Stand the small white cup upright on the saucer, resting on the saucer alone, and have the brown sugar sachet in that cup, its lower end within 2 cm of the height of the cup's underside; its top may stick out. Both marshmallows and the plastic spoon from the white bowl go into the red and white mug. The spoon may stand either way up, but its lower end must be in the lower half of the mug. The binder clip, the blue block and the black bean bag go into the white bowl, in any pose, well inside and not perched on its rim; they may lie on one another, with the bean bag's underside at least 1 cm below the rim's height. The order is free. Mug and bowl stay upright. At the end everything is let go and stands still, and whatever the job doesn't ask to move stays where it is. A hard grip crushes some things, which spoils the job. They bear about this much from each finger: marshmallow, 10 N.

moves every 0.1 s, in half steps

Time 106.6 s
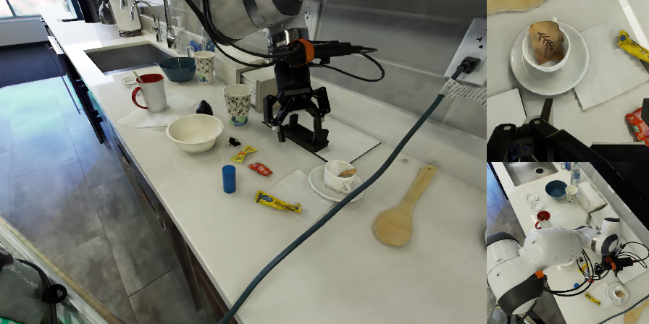C540 R531580360516585450404501471084e443465322

R454516560515554505500
R453514562515554505500
R451512561516554503500
R451510561516556503500
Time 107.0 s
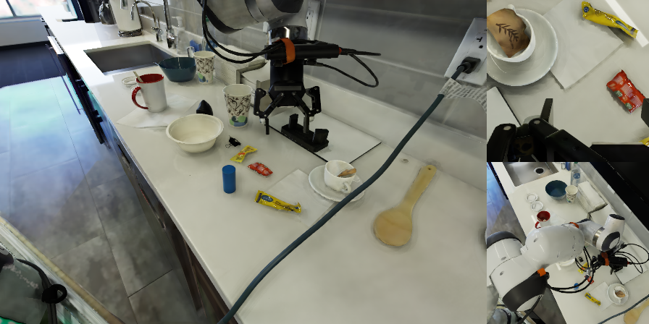C540 R523580366503588453400502497084e444466324

R449510561516556503500
R449510561516556501500
R449510561516556501500
R449508561515554501500
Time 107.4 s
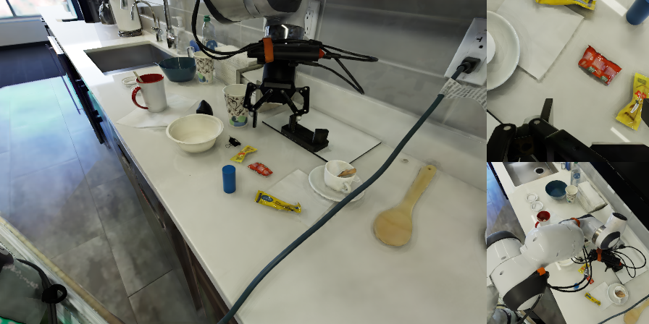C540 R516581373492592461403502525084e444466324

R447506560515554499500
R447504560516554497500
R445502559517556495500
R444500557517556493500
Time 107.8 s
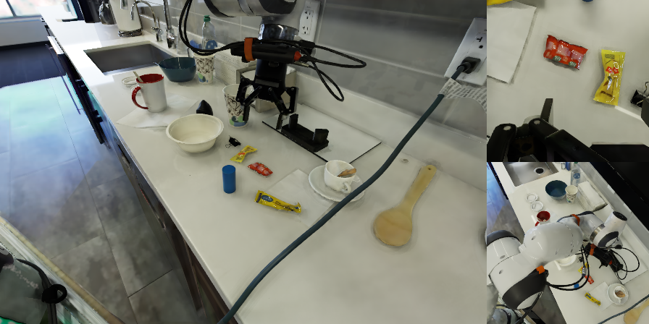C540 R509582380484594469413502550084e443466324

R441500554517554493500
R455498537515538495500
R458498534513536494500
R461498533513536494500
